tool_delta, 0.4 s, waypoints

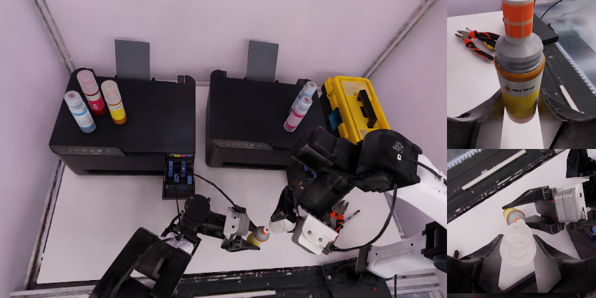R 205 532 136, -43 77 -47, -87 -20 46, 37. L 190 684 133, 98 0 -20, -20 -1 -98, 36. Camera 821, 13 86 50, 99 -15 0

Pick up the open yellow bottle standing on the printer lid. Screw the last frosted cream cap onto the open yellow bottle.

R490505532511500504463 L500500500500500500464
